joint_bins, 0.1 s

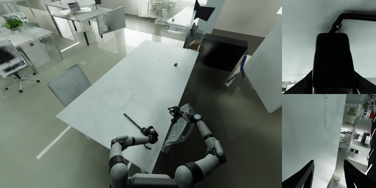R joints -53 55 -45 -77 -35 -45 -6, 578 -187 288, 55 71 -43, 16 42 89, 44. L joints -49 11 -82 -87 -72 37 -93, 475 19 57, 38 46 -80, -75 66 2, 42. Camera -58 60 1185, 68 2 -74, 4 -100 1

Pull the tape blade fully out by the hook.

128 128 128 128 128 128 128 128 124 126 124 132 138 131 134 0
